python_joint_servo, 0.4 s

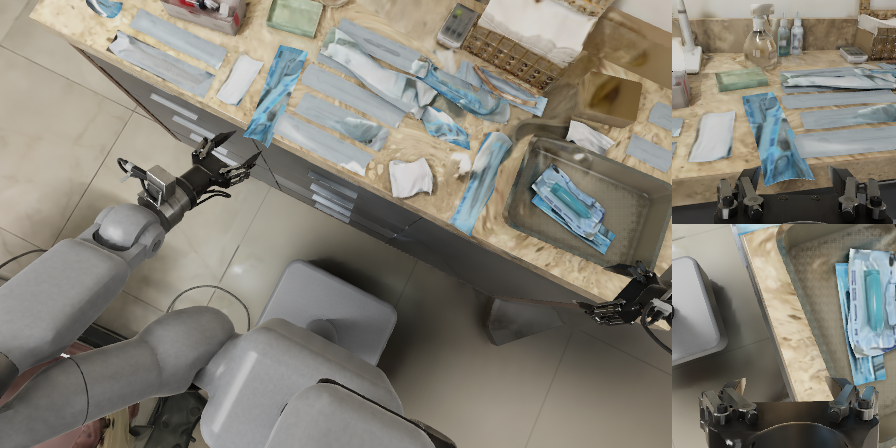R joints 114 40 -143 91 51 -20 -82, 411 -387 926, 10 17 -98, 95 -29 5, 84. L joints 35 63 24 -144 -120 -15 13, 372 341 880, 86 -16 -49, -16 -99 3, 70. Camera 202 57 1676, 13 5 -99, 45 -89 1
right.servo_j([1.996, 0.690, -2.504, 1.585, 0.897, -0.355, -1.436])
right.gripper.move(0.084)
left.servo_j([0.602, 1.102, 0.425, -2.512, -2.089, -0.269, 0.221])
left.gripper.move(0.070)

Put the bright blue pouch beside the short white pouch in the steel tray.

right.servo_j([2.132, 0.747, -2.654, 1.695, 0.897, -0.349, -1.431])
left.servo_j([0.717, 1.127, 0.100, -2.488, -2.405, -0.056, 0.025])
